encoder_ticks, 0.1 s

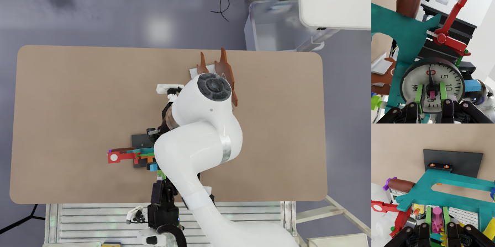R joints -114 -26 138 -83 40 94 13, 489 30 223, -29 31 -91, 8 -94 -34, 15. L joints -21 1 -48 -144 105 97 101, 402 26 216, 100 7 2, -5 43 90, 23. Camera 476 10 1020, 8 -6 -99, 0 -100 6
748,1756,3620,1098,2508,3116,2200,15,1804,2061,1502,411,3242,3151,3194,23

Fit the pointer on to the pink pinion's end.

747,1756,3620,1099,2508,3116,2201,25,1804,2059,1501,411,3242,3153,3194,28
